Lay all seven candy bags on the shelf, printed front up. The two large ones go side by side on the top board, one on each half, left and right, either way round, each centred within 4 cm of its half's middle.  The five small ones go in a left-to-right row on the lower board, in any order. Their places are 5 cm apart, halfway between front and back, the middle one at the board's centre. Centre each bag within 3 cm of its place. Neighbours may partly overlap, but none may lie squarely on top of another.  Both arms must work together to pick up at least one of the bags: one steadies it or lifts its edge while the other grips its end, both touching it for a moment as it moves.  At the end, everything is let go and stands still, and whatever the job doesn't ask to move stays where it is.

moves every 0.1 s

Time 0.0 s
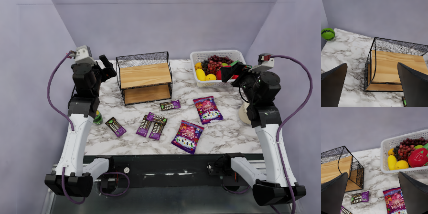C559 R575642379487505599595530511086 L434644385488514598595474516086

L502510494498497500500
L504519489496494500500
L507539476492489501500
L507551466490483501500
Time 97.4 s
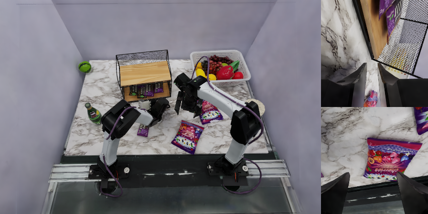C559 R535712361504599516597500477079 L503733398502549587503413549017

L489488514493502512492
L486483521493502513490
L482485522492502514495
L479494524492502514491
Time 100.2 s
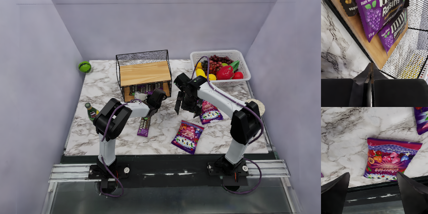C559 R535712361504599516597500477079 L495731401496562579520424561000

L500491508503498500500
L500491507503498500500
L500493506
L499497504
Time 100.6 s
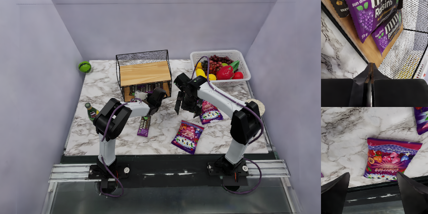C559 R535712361504599516597500477079 L495729402495560580519422560000

L499499502
hold
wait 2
L499500505503498499500
L499498509507496498500
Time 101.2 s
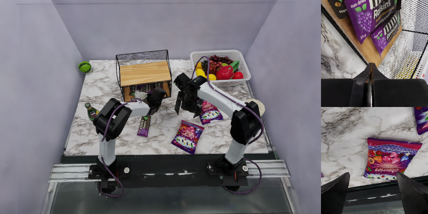C559 R535712361504599516597500477079 L495728403494559581519421559000

L498496515512494497500
L498498518515492496500
L495503523515492497500
L493507525514492497500
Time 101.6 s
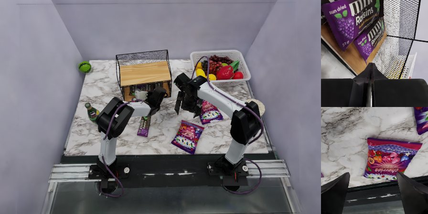C559 R535712361504599516597500477079 L495725409491547588512413548000

L492508529512495498500
L491507533510497500500
L490505534507498500500
L490503533504499500500
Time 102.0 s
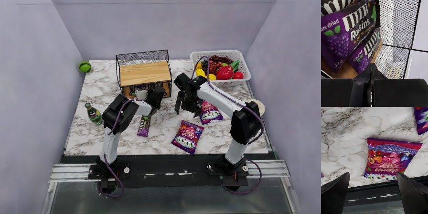C559 R535712361504599516597500477079 L494727417487540591509409541000

L495508521501500500500
L499515512497502500500
L504520503496503501500
L506522499496503501500
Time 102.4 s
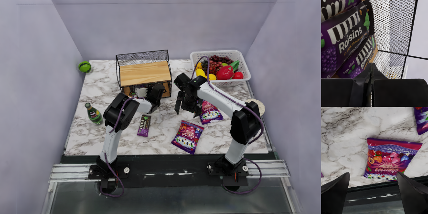C559 R535712361504599516597500477079 L493727422487539591508409540000

L508521496496502501500
L512518495497502501500
L515515494497502501500
L517512493
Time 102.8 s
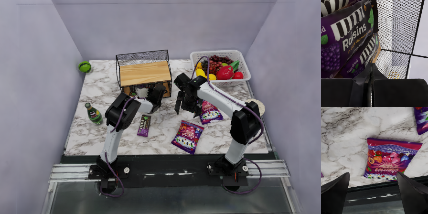C559 R535712361504599516597500477079 L496729421487540591509409541000

L517511492
L515511492498500501500
L510505489500500501500
L507500486502500502500
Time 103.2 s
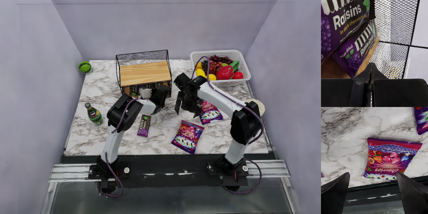C559 R535712361504599516597500477079 L500728420488539591509409540000

L500498473500500502500
L494495462
L489494451498500500500
L488489450498499499500
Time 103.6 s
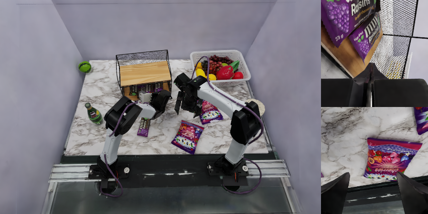C559 R535712361504599516597500477079 L500726410488539591511409540000

L489492458497499498500
L489500464496499500500
L490508476496499501500
L490514484496499502500
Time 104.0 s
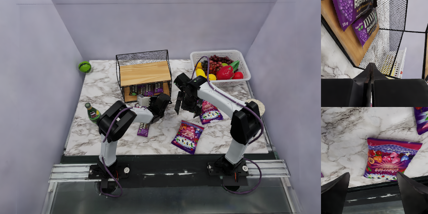C559 R535712361504599516597500477079 L499721402488539591508409540000

L492514489496499502500
L493513491497500502500
L493512491497500502500
L494512491497500502500
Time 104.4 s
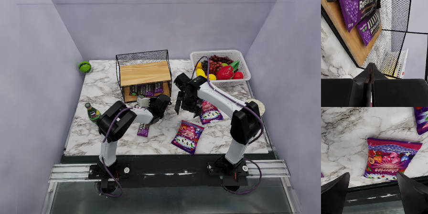C559 R535712361504599516597500477079 L498723400488540591509409542000

L495509493
L498503496
L500500498
hold
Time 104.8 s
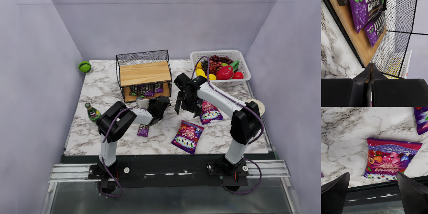C559 R535712361504599516597500477079 L497725399487542590509410543000

hold
hold
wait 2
L496492498504500499514
L493485496509499498509
